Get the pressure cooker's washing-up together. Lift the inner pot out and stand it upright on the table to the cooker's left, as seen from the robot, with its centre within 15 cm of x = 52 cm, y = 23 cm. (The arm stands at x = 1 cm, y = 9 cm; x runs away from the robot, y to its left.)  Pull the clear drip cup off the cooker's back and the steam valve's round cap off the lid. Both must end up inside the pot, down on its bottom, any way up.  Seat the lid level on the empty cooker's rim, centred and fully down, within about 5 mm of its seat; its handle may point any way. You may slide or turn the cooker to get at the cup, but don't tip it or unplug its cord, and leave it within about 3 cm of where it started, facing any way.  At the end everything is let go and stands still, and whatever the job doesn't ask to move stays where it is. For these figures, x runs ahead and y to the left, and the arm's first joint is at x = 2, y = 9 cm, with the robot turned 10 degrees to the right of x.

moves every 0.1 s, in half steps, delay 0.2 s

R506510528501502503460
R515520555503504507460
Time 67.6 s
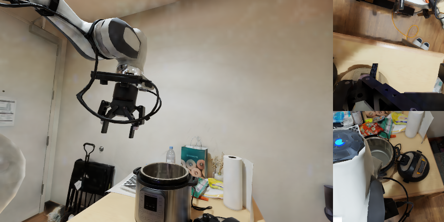C496 R464520353488599495402488514087e425446248

R515520559503506507460
R519524574504506509468
R524524586504508509478
R528524598504508512487
R522516578504506509500
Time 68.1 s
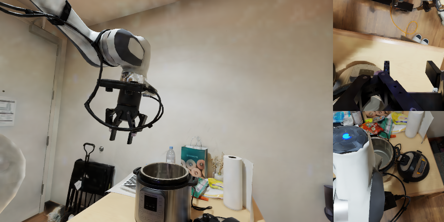C496 R466524361485599497402486516047e428443254

R523516579504506509500
R525518584504506509500
R527520595505508510500
R523514576504506509500
R525518580504506509500
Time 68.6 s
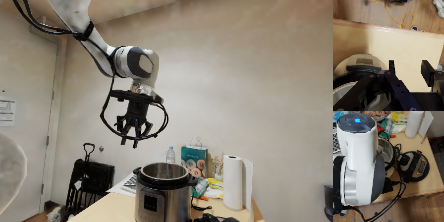C496 R470530376480598501404480521043e433439269

R526520585504504509500
R529522596505506510500
R525516577505504508500
R526520583504504509500
R527520588505504510500
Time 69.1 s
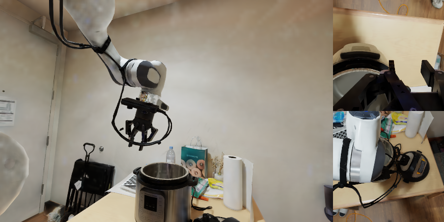C496 R473534387476597503406476525043e438438281

R531522597507504511500
R526518578505502508500
R529522582505504508500
R528522586505504508500
R529524599506506509500
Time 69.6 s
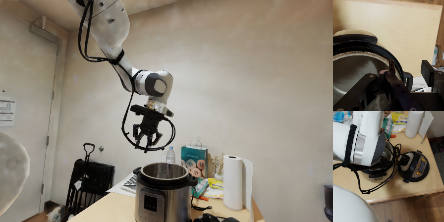C496 R476539400471595506409470527043e442439294

R526518578506504506500
R527526581506504506500
R525532584506504506500
R524534589507504507500
R521528575506502506500
